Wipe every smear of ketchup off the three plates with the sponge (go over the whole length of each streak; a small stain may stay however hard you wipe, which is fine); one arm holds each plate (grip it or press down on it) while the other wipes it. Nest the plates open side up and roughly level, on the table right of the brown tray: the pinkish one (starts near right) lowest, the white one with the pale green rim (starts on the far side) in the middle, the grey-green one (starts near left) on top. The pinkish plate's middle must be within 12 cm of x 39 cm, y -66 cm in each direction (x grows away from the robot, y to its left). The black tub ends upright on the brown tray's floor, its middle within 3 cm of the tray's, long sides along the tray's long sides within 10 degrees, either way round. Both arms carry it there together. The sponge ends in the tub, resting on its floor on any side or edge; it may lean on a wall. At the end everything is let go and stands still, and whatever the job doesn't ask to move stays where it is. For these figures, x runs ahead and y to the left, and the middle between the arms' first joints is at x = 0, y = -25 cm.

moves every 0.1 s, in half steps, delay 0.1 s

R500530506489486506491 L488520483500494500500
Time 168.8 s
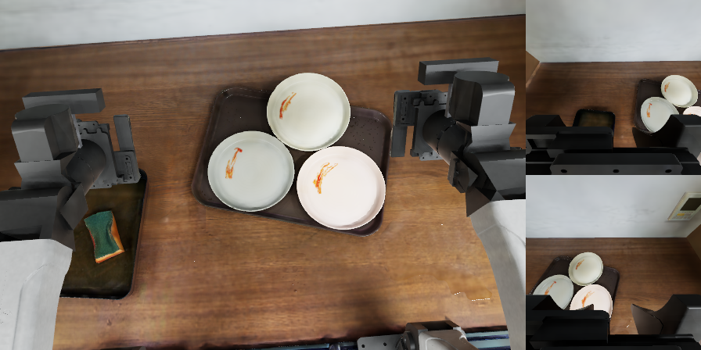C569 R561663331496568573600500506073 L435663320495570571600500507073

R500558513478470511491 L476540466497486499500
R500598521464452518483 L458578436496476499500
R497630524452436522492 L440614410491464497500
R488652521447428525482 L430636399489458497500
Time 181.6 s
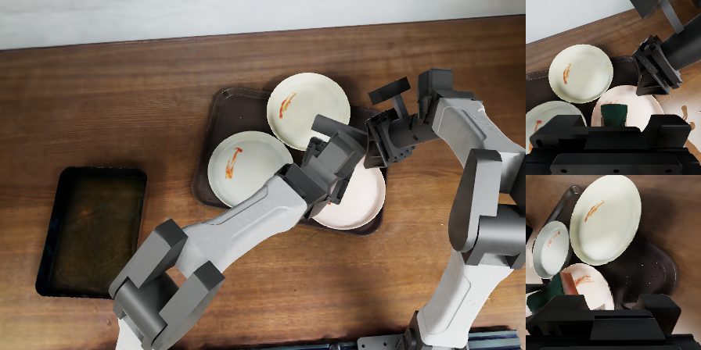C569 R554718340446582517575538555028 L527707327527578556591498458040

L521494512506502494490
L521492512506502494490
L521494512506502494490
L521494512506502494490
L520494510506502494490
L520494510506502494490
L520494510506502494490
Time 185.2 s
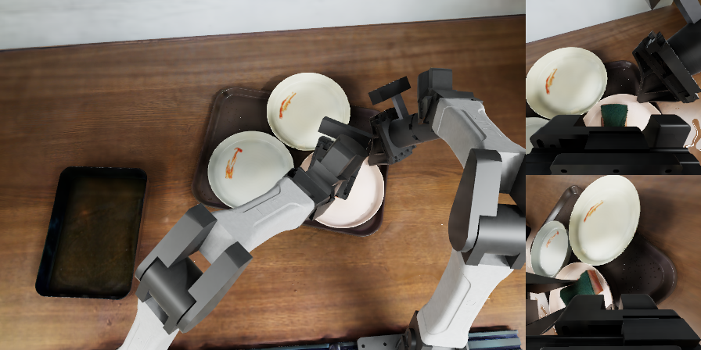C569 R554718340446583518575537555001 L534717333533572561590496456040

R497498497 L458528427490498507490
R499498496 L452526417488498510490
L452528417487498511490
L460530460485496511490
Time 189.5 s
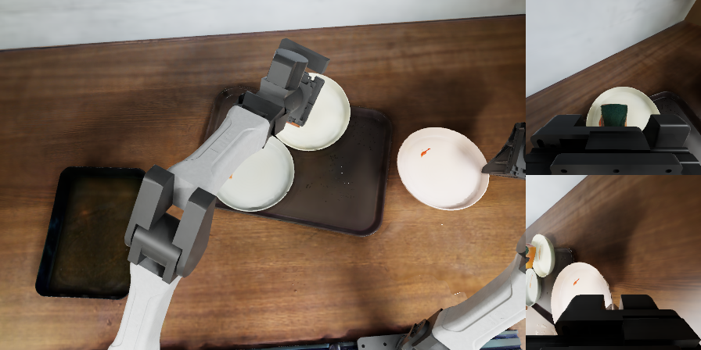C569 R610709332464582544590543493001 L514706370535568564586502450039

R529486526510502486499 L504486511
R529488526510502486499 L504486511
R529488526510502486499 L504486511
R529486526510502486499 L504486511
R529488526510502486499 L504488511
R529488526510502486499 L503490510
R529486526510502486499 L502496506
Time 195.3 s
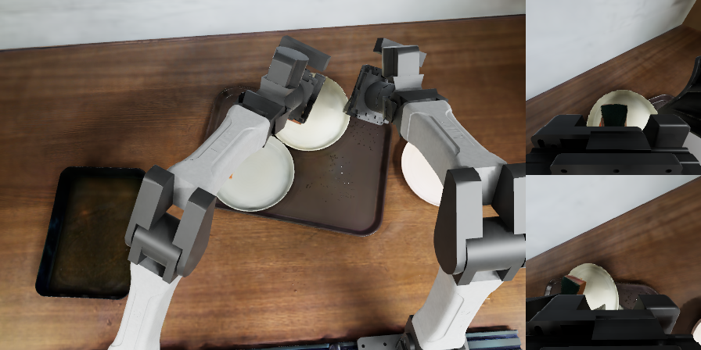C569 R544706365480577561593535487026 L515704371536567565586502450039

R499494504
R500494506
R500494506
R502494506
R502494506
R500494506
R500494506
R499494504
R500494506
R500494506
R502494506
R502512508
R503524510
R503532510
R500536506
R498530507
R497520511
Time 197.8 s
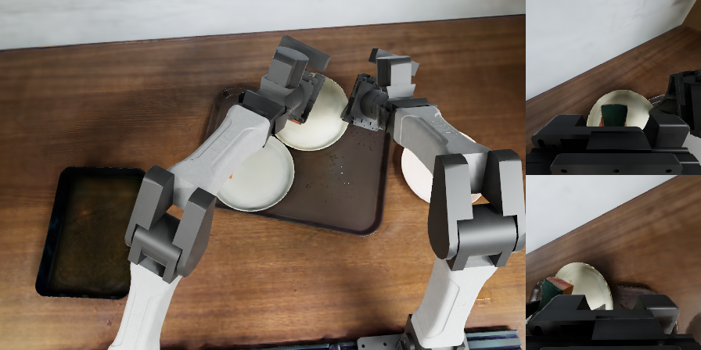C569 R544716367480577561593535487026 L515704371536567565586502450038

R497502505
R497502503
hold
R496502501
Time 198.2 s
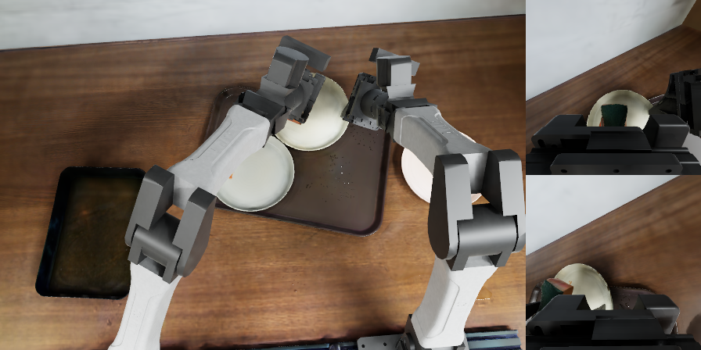C569 R544716367481576562593535486026 L515704371536567565586502450038

R496502501
R496502501
R496502501
R496502501
R496502501
R496502499
R496502499
R496500499
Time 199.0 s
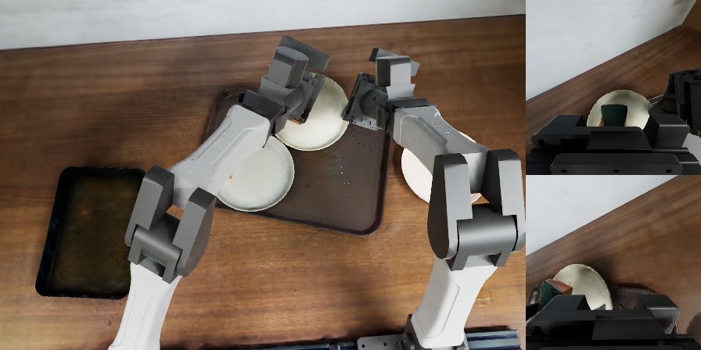C569 R544716367482576562593534485026 L515704371536567565586502450038

hold
hold
hold
R497500499500500500473 L504520501
R497502499500500500473 L507538502501500502490
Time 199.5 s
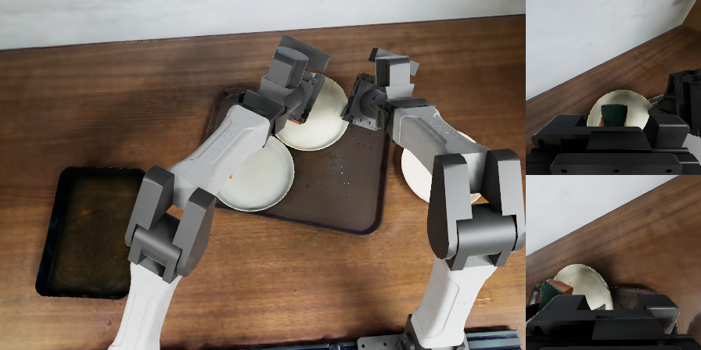C569 R544716368482576562593534485020 L515705371536567565586502450038

R498500501500500500485 L502558499
L498574501
L488580487
L477576480
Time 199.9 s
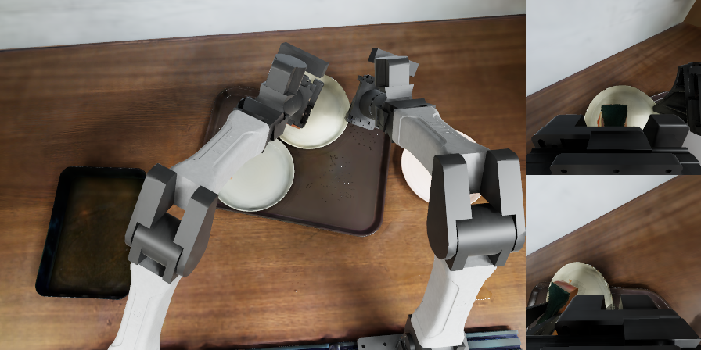C569 R544716367482576562593534485001 L514709370536567565586502450038

L480554502
L487522525
L498516540
L506514557
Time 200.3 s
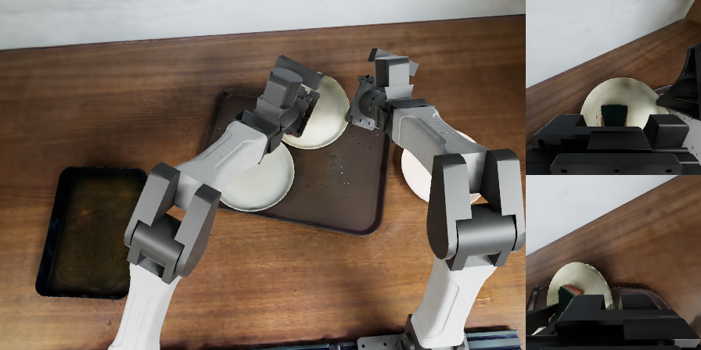C569 R544716367482576562593534485001 L514714370537565566586502450038

L519522553495500506490
L525534534492502507490
L510546493488502508490
L490556463486500509490
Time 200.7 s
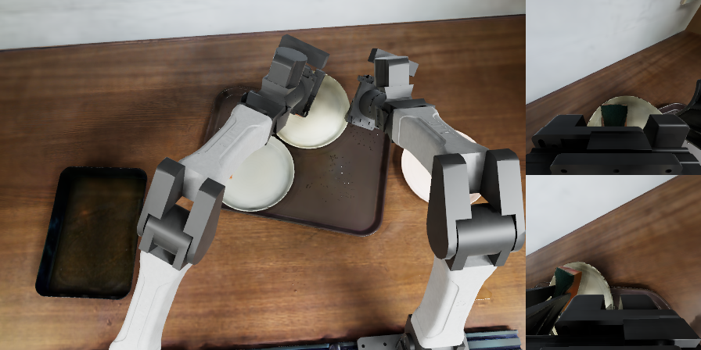C569 R544716368482576562593534485001 L517710379538562569587502451038

L477558440488500508490
L469544430490500507490
L467538429490500507490
L472538438490502507490
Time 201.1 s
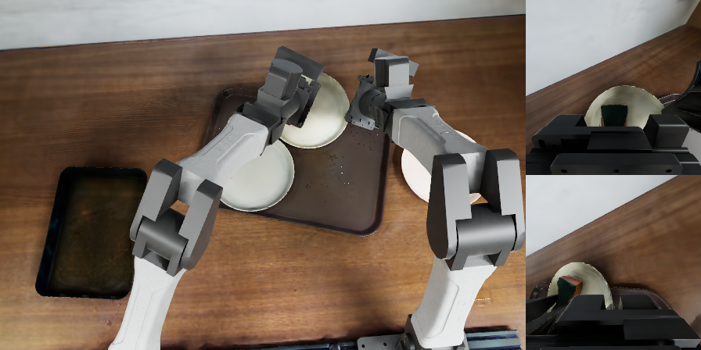C569 R544716368482576562593534485001 L514714373537563568587502450038

L483530480492502507490
L490524516490500507490
L508520539490500507490
L528520556492502507490
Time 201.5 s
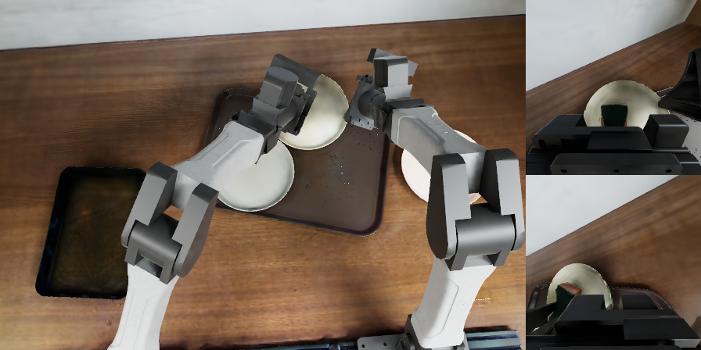C569 R543716368482576562593534485001 L513713371537563568587502450038

L526514528490502507490
L519508488488502508490
L504476459484500509490
L502434453488500508490
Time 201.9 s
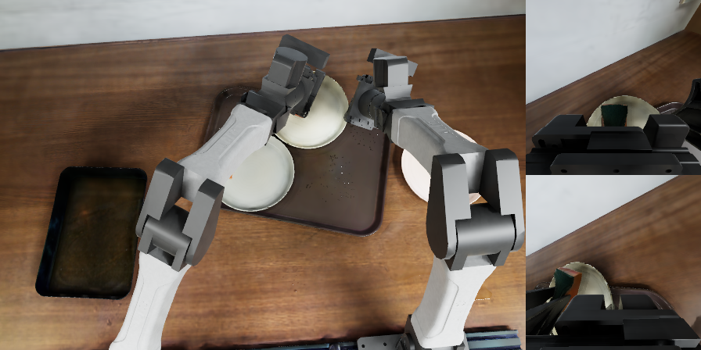C569 R543716368482576562593534485001 L517710378537563568587502450038

L478402429489496506490
L454370414494490500490
R499470498 L417392398495482497490
R499442498 L396440392493478498490
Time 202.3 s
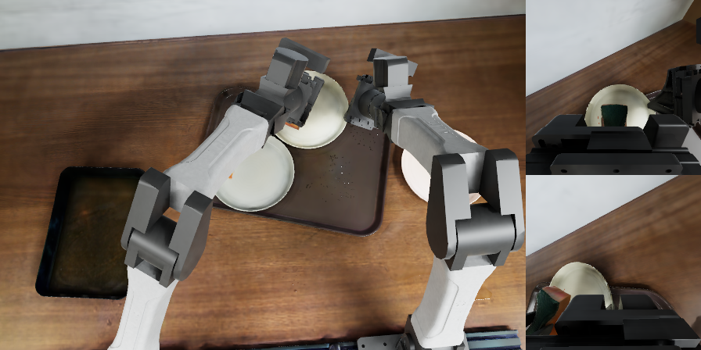C569 R543716368482576562593534485001 L513700366535569563587501450038

R527402485 L385494390487476500490
R552364477500500500499 L377524398485474500490
R599372456500500500499 L382536414487472500490
R635388444501498502499 L396530424493472498490
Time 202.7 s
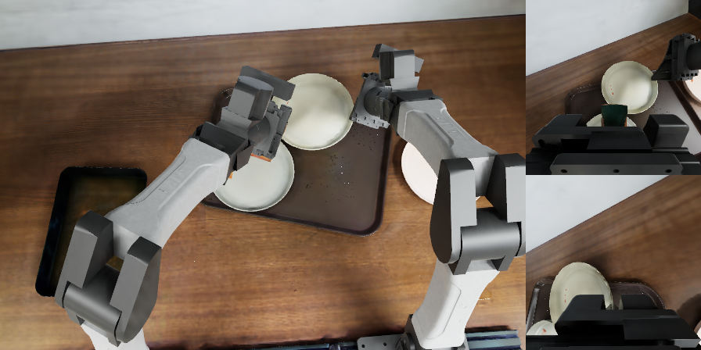C569 R548710364483580557593532482001 L495699344529576558591498458038

R653424426497496503499 L438526463503480495490
R650458412490492503499 L470530493507486496490
R637480402487488504499 L493516519511492494490
R628486400487484506499 L499504523510494497490
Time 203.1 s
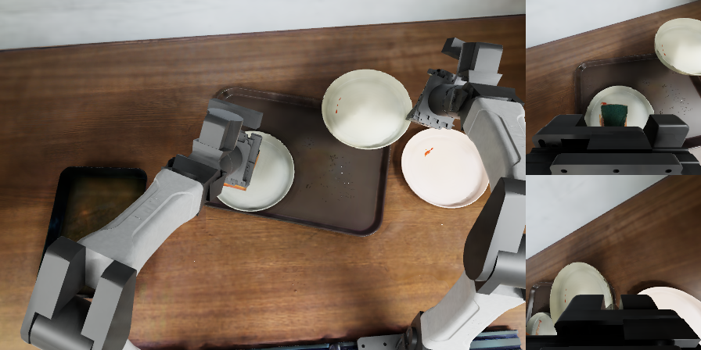C569 R576701356487582555592531475001 L484706334525579557593496465038

R619492407494482506499 L499498523508494498490
R616500417501482504499 L497500518506494498490
R588502440507484502499 L496502514504494499490
R560508458507484502499 L495504512502494499490
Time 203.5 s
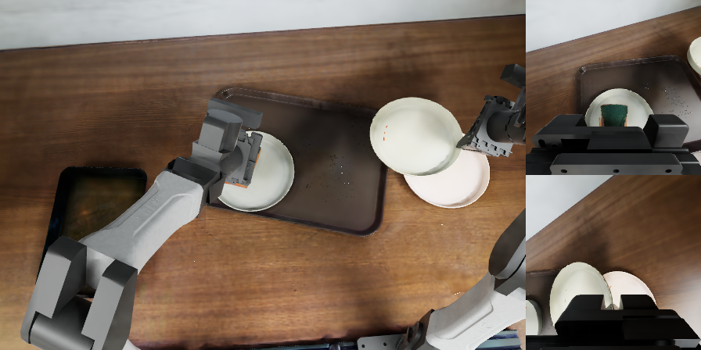C569 R599703342486586549591531473001 L485705335526576559593496465038

R521506479506484505499 L495506510502494499490
R493506490504484507499 L492506509500494500490
R484502497504488507499 L492506509500494500490
R485496499504492505499 L492506509500494500490
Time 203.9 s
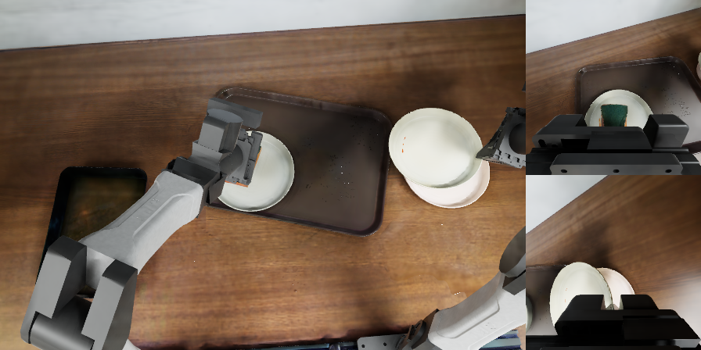C569 R606705338484585550592531477001 L485705336526576560593496465038

R487496500504494505499 L494506508500494500490
R487496500504494505499 L492506509500494500490
R487496500504496505499 L492506509500494500490
R487496500504496505499 L492506509500494500490
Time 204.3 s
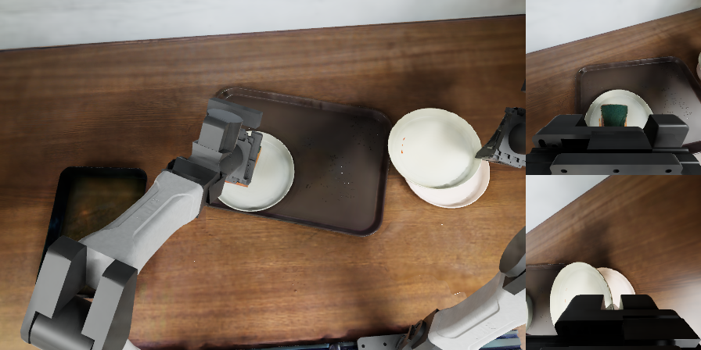C569 R606705338483585550593531478001 L485705336526576560594496465038

R487496500504496505499 L492506509500494500490
R487496500504496505499 L494506508500494500490
R487496500504496505499 L494506508
R487496500504496505499 L496506508
R489496499504496505499 L495508506
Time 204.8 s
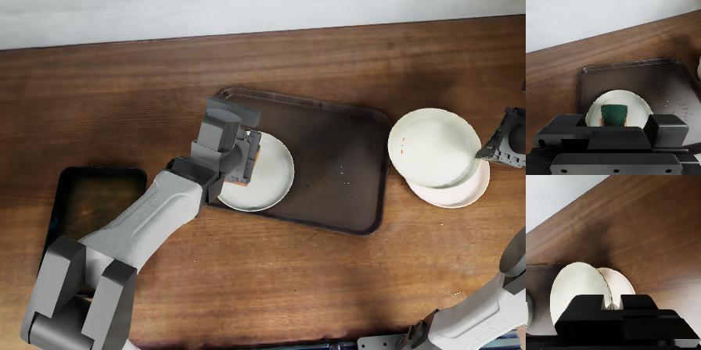C569 R606704338483585550593531479001 L485705336526576560594495466038

R489496499 L495508506
R491498497 L495508506
R492498496 L497508505
R494500495 L497508505
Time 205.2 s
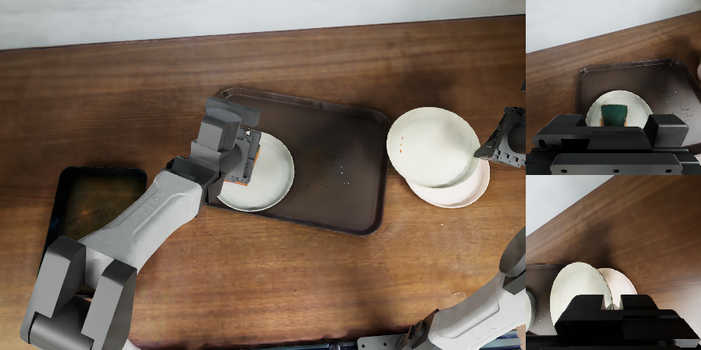C569 R605704338481584551592533480001 L485705336526575560594495466038

R494500495 L497508503
R494500495 L497508503
R494500495 L497508503
R494500495 L497508503
R494500495 L497508503
R495498497 L499508503
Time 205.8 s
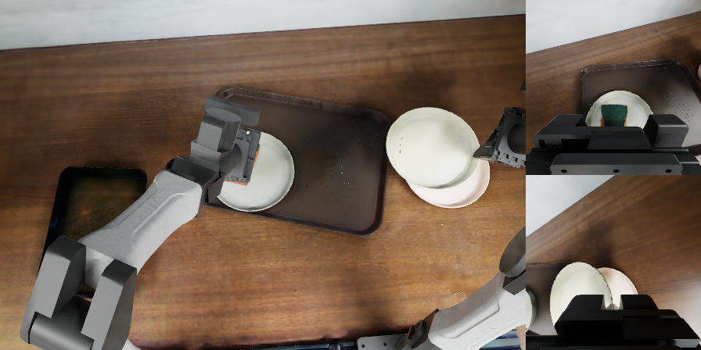C569 R605704338480584551592533480001 L484705336525575561594495467037

R498496501 L499508503
R501494502 L500506500
R501494502
R503494501
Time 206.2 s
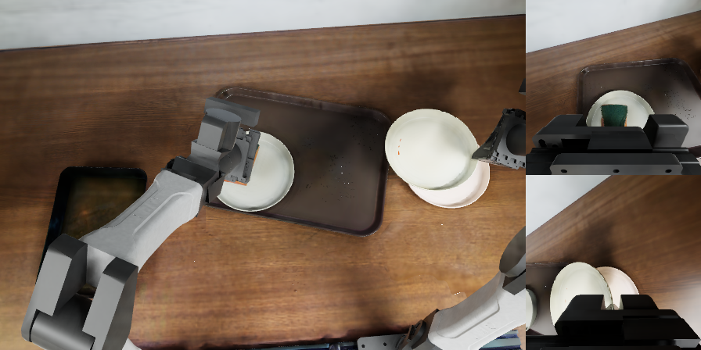C569 R604705338480584550592534480001 L484705336524576561594496467037

R501494502
R521502493500500500499
R542512487499500504499
R558526479498500507499
R572538477496502508499
R555538487
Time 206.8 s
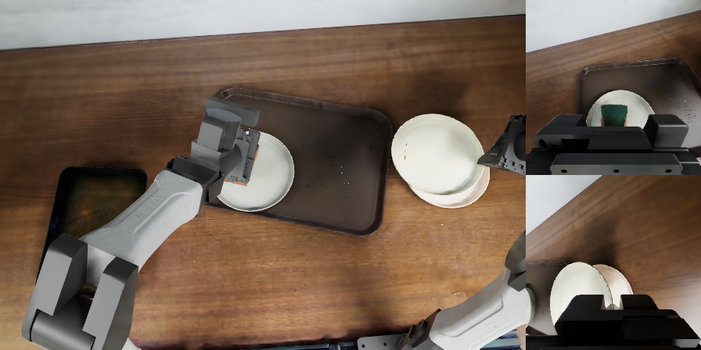C569 R609708335478584550591536480001 L484706336524576561594496467037

R532534500
R514522510
R509518516
R511514515506498498524
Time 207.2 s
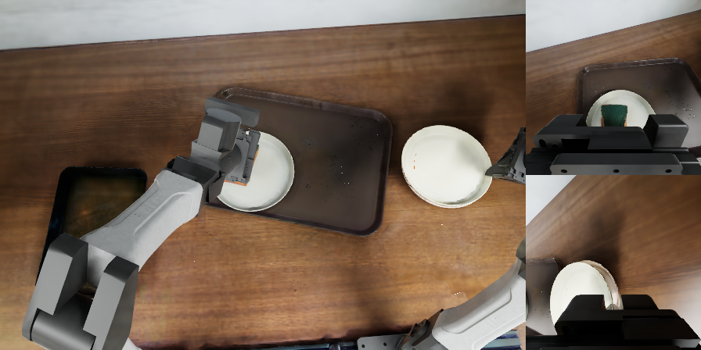C569 R614713332476584548590538478001 L484706336524576560594496467037

R511512515504498499524
R511510513503500497520
R512510513
R514508512
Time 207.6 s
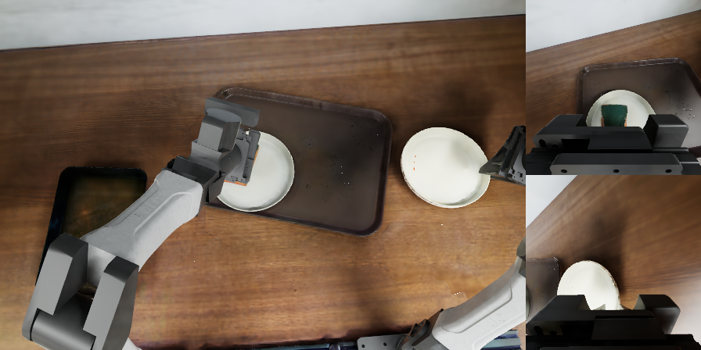C569 R613714332474584548590539479026 L484706336524576560594496467037

R514508512
R514508512
R514508512
R516490510503500495513
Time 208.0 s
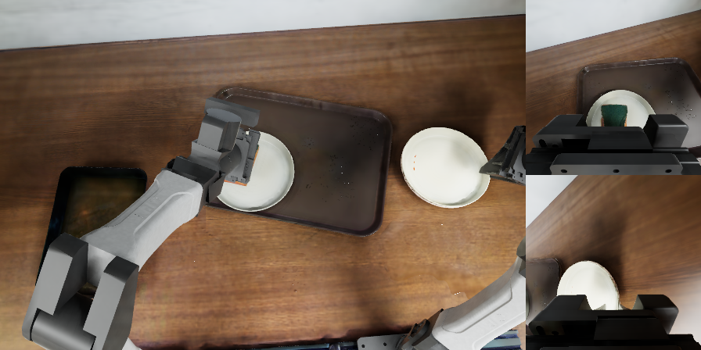C569 R613714332475584549590539479025 L484706336524576560594496467037

R514470504501500496513
R515436500503500495511
R513410496
R479388492
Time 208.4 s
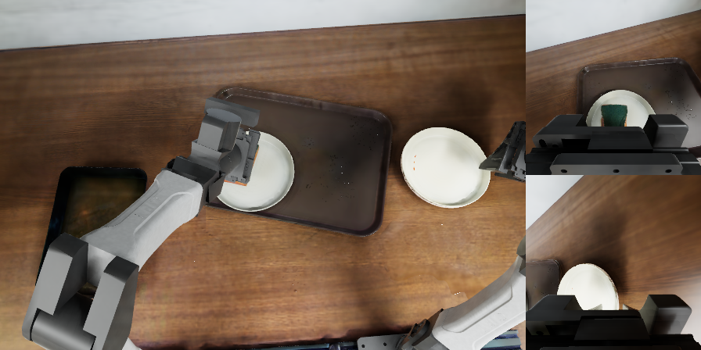C569 R615712334475583549590538480040 L484706336524576560594496467037

R448370487
R393390482
R350422485
R320462482496504499496
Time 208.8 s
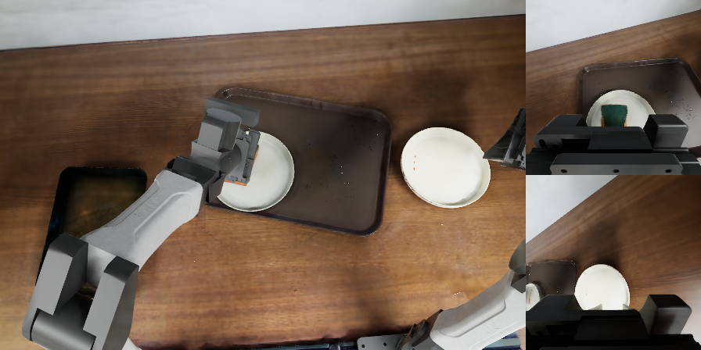C569 R607698334476582551591538483040 L484706336524576560594496467037

R322492483494508500500
R343496494499514496495
R354490504504518492500
R356482510508520491500
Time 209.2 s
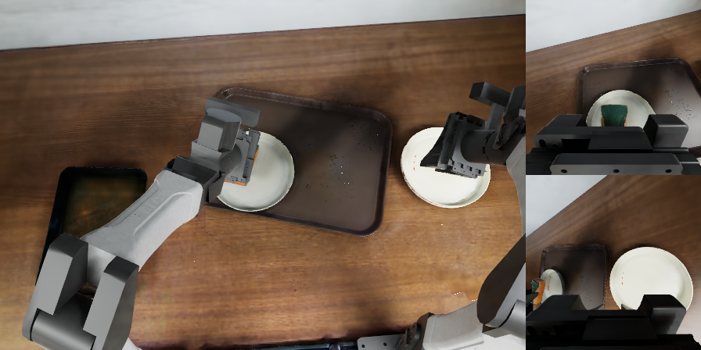C569 R575699330470584544591539487034 L484706336524576560594496467037

R356480515510522493500
R355484513510522493500
R357488512508524493500
R357490512509526495495
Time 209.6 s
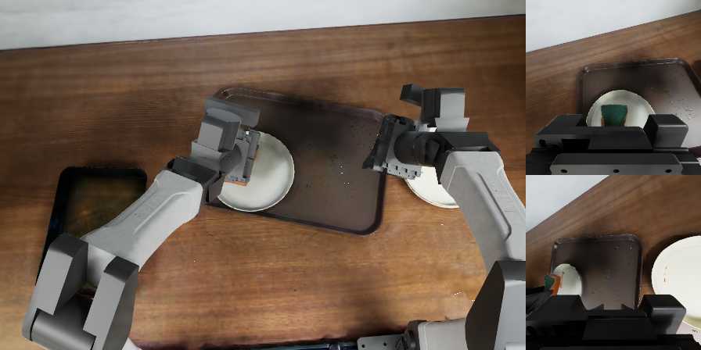C569 R547699329471585544592537489034 L484706336524576560594496467037

R357490512510526497495
R367510517510526497495
R376532525507526496500
R421542536508526498500
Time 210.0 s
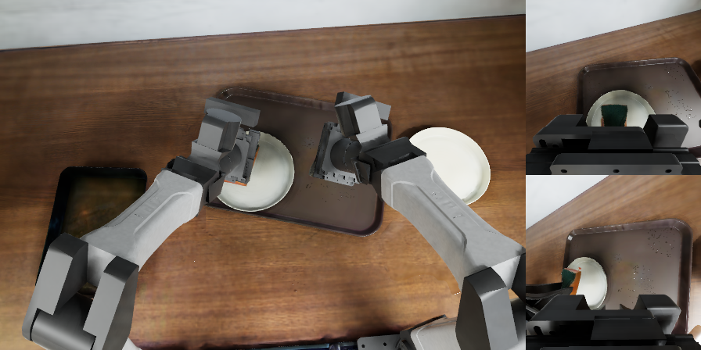C569 R521701326473585544593535489027 L484706336524576560594496467037

R457538543513524500500
R487510544515522501500
R500496538515518501500
R505496523508514499500
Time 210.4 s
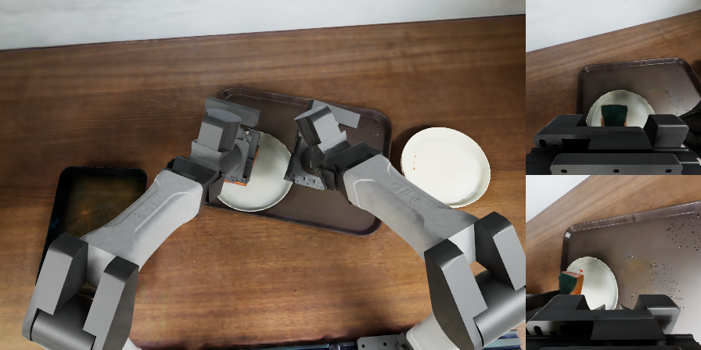C569 R512708329476585547593534485027 L484706336524576560594496467037

R509498514506512498500
R509500510504510499500
R509500510503510497500
R509500508503510497500
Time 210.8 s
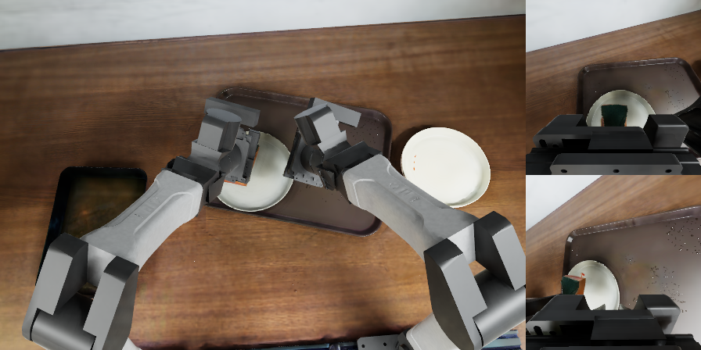C569 R512708330476584549592535484027 L484706336524576560594496467037

R511502507501508497500
R511500507501508497500
R508500506501508497500
R508500504501508497500
R508500506501508497500
R508500506501508497500
R508502506501508497500
R508500506501508497500
R508500506501508497500
R508500506501508497500
R508500506501508497500
R508500506501508497500
R508502506501508497500
R506500505
R504500501
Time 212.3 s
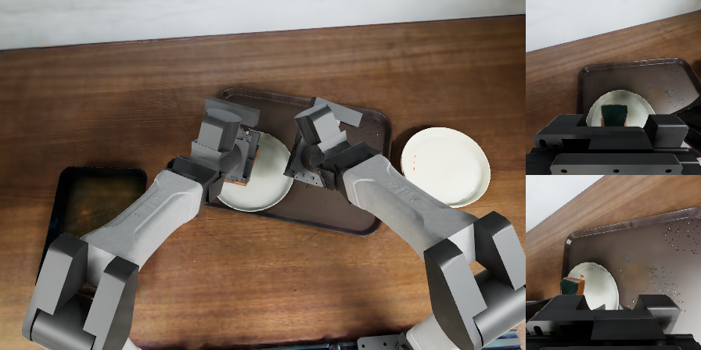C569 R513708331478584550592535482027 L484706336524576560594496467037

R503500501
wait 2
R503514503
R502526506
R502532506
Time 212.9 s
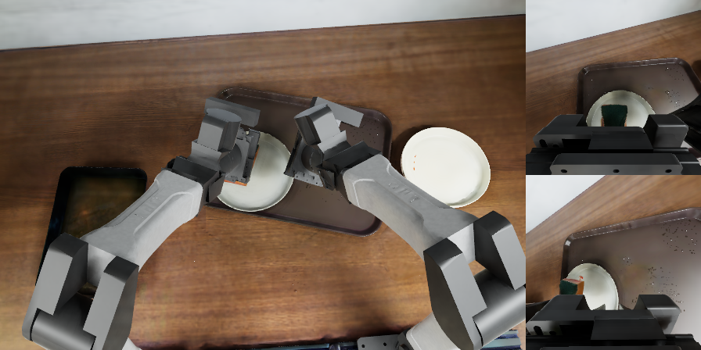C569 R513708332479584551592534481027 L484706337524576561594496467037

R501534504
R501528504
R499524504
R499520504
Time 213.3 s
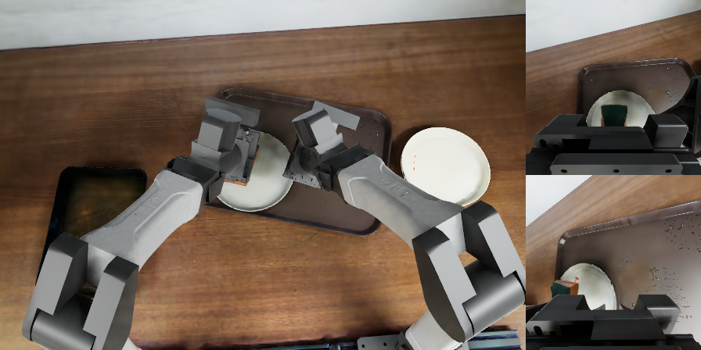C569 R512713332479584550592534481027 L484706337524576561594496467037

R501518502
R501518502
R501520502
R500516500
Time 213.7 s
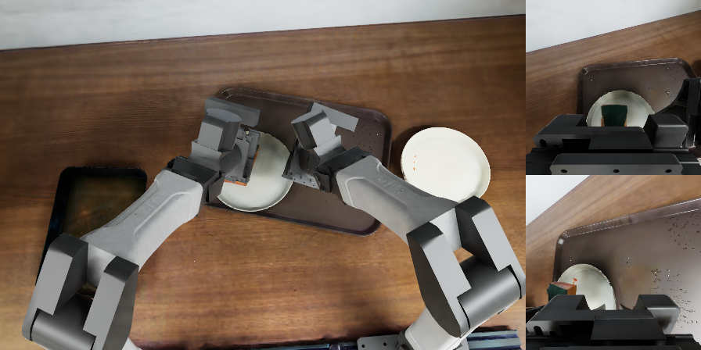C569 R512715333479584550592534481027 L484706337524576561594496467036

R502512499
R501508497
R501506497
R503506497
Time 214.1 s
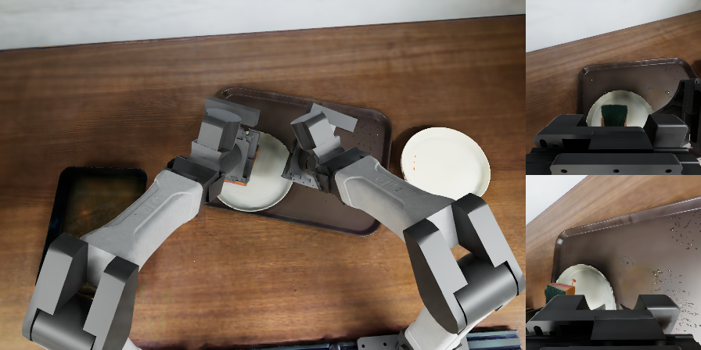C569 R512716333479584551592535481027 L484706337524576561594496467036

R503508497
R503508497
R503508495
R503508495
R503508495
R505508496
R505508496
R505508494
R503508495
R503508495
R503506495
R503506497
R503506497
R503506497
R503506495
R503506495
R503506497
R503506497
R503506497
R503506497
R503506497500500500472 L498522501
R503506497500500500472 L494546500
R503506495500500500485 L492566494
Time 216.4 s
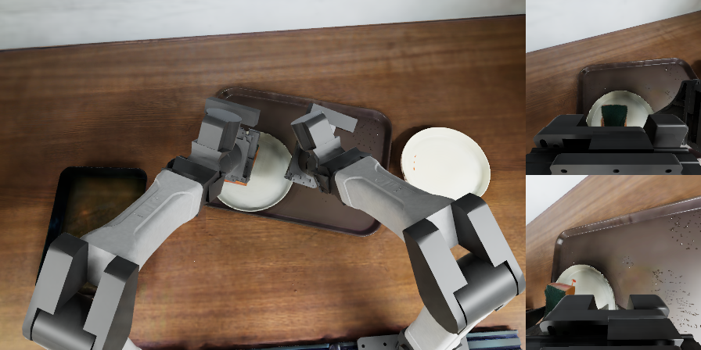C569 R512716333479584551592535481008 L484706337525575561594496467036

R501504497 L486582481
R501504497 L475578462
R501504497 L468564452
R501504497 L470538478
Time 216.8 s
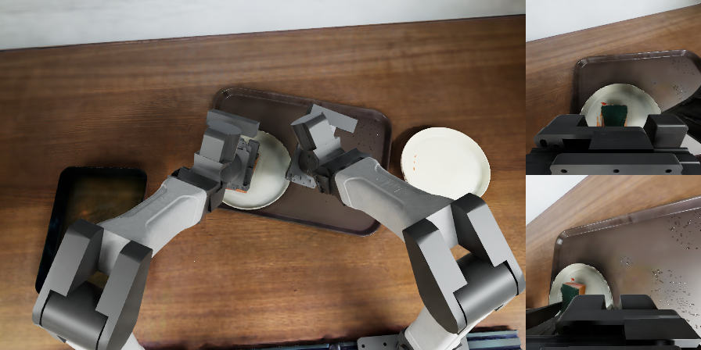C569 R512716333479583551592535481001 L484715336525575562594496468036

R503504495 L467530496
R503504495 L473530513491500505490
R503504495 L482532529490502507490
R503504495 L498534528488502508490
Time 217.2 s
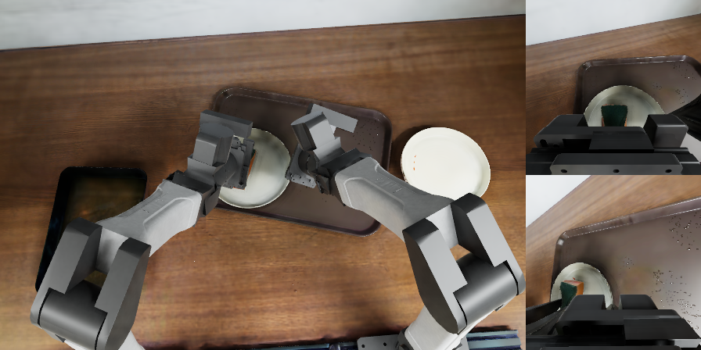C569 R512716334479583552592535481001 L482715339526572565595494469036

R502504493 L512534517488504508490
R502504493 L503534476485504507490
R501504491 L493534446485504507490
R501504491 L481534420485502507490
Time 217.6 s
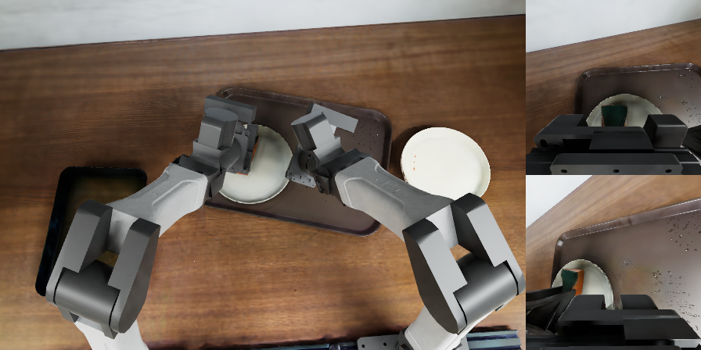C569 R512716334479583552592535481001 L484715346526571566595495469036

R501504491 L474534399486502509490
R501504491 L470534392482504508490
R501504491 L470534398482504508490
R501504491 L474534443482502508490
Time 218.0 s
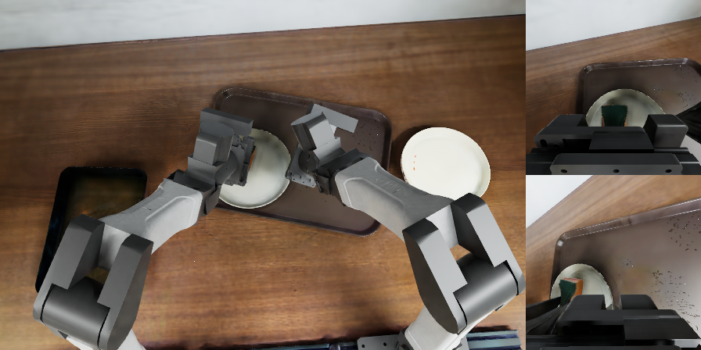C569 R512716334479583552592535481001 L482715339525570567595495469036

R501504491 L477534480482502508490
R501504491 L490534509482502508490
R501504491 L506532532483504507490
R502504493 L512514511485504507490
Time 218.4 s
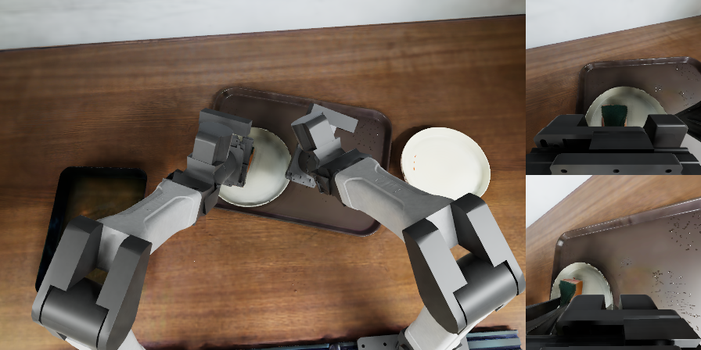C569 R512716334479583552592535481001 L482715341525571566595495469036

R502504493 L512496479483504507490
R502504493 L503450457485504507490
R504504492 L499406456487504504490
R512482492 L460382439493496504490
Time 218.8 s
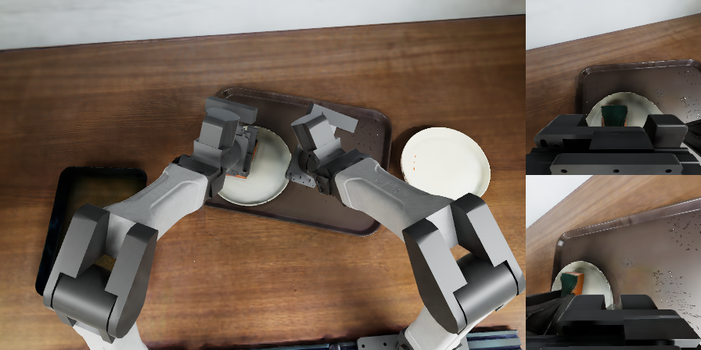C569 R512716334479583552592535481001 L483713343524574563595496469036

R522456495 L423374430499488503490
R556422497 L380416412499482503490
R585392498 L343472397493476504490
R618388507 L328524383483474507490
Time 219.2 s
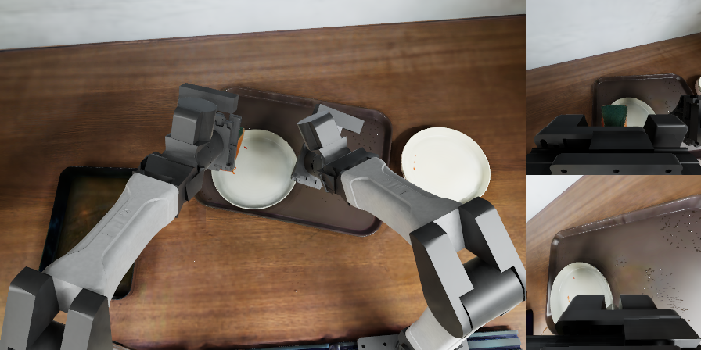C569 R517714332481585549592533478001 L474692338521569569597495475036

R630400513507494502499 L338536380482478508490
R638420513507490502499 L352522385487484506490
R638436506507486502499 L359508394495488504490
R636440505508484504499 L362504397497490503490
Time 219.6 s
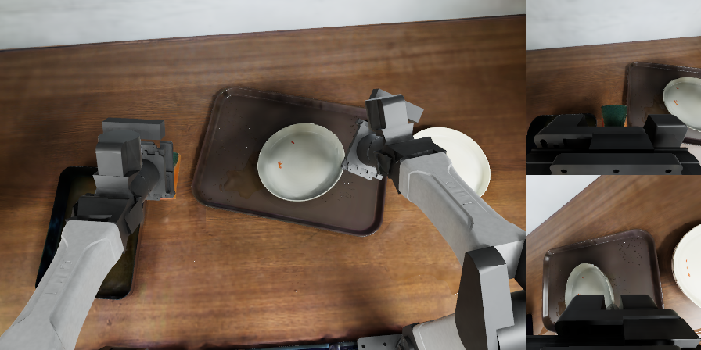C569 R541705333485586549591532472001 L444694323505573569600498495036

R632438506509482503499 L369510397494492502490
R634434512514480504499 L381524397494496500490
R634428518516480503499 L395534401494498500490
R637440521515480501499 L442554422493506498490
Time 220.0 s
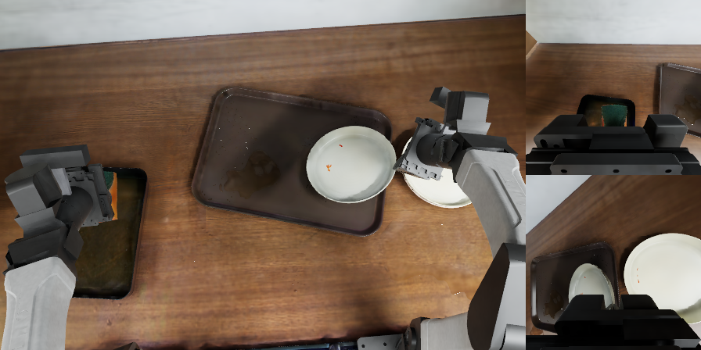C569 R567702332484587547590533471002 L417692311492571570599500512036

R638460519511480501498 L483564447493512498490
R628488512507480502498 L516550470497518497490
R620504508505480503498 L519530488499516498490
R591504509507482502498 L513514496502512499490
